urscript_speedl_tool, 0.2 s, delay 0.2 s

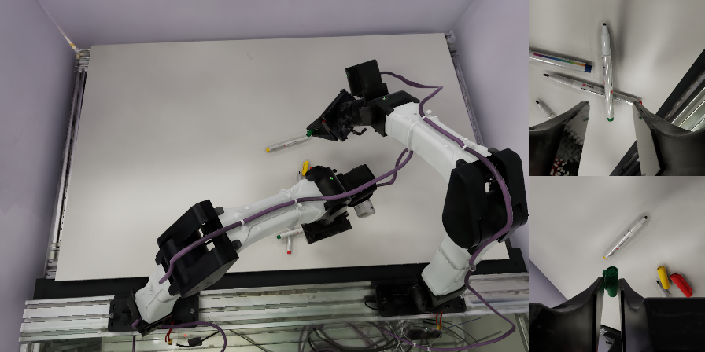R 131 784 428, -42 83 38, 65 56 -51, 14. L 104 823 189, 11 99 4, 32 0 -95, 48. Camera 884, 1 93 36, 100 -1 0

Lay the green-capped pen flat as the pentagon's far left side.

speedl(in_tool([0.006, 0.000, 0.001, 0.00, 0.00, 0.05]), a=5) # right
rq_move(255) # right
speedl(in_tool([-0.002, -0.001, 0.005, 0.00, 0.00, 0.00]), a=5) # left
rq_move(109) # left
